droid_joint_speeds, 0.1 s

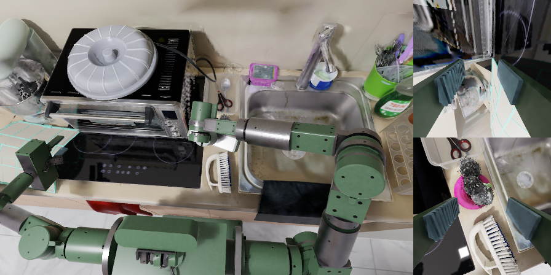R joints 56 95 -24 -93 121 76 100, 381 -109 116, 42 -19 -89, -33 -94 5, 70. L joints -1 17 -64 -141 93 -105 -145, 313 463 138, 86 -1 -52, -51 8 -86, 46. Camera 29 -117 891, 41 7 -91, 7 -100 -5

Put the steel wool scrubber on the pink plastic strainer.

[0.02, -0.01, 0.02, 0.03, 0.02, 0.04, -0.03, 0.18, 0.00, 0.00, 0.00, 0.00, 0.00, 0.00, 0.00, 0.46]
